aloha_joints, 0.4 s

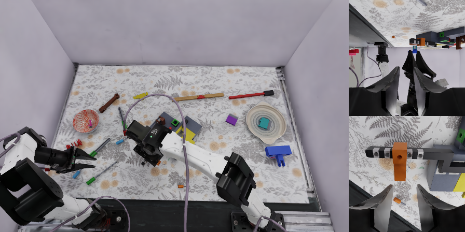R joints 60 127 113 -63 1 5, 226 88 95, 14 18 -97, 82 -57 1, 36. L joints 41 96 62 -85 29 -42, 187 332 131, 1 -64 -77, 100 2 0, 23. Camera -5 10 909, 46 2 -89, 2 -100 0
[0.715, 1.677, 1.085, -1.481, 0.502, -0.740, 0.24, 1.046, 2.212, 1.973, -1.105, 0.018, 0.088, 0.39]

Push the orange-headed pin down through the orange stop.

[0.715, 1.677, 1.085, -1.481, 0.502, -0.740, 0.24, 1.097, 2.149, 1.902, -1.146, 0.011, -0.031, 0.38]
